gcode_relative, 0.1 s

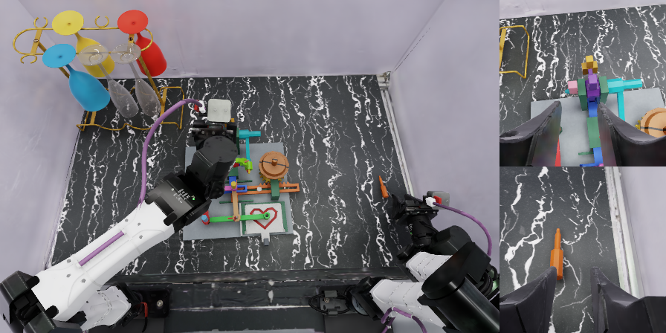R 274 -474 65, 97 -3 -22, -2 -100 6, 34. L 386 56 272, 95 -4 -31, -6 -100 -4, 36. Camera 73 -3 839, 37 -2 -93, -2 -100 1

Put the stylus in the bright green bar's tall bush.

T1 G91 G1 X2.0 Y0.8 Z-0.6 A0.1 B0.0 C-0.2 S34.1
T2 G91 G1 X1.9 Y12.4 Z3.9 A0.3 B-0.9 C0.0 S36.4
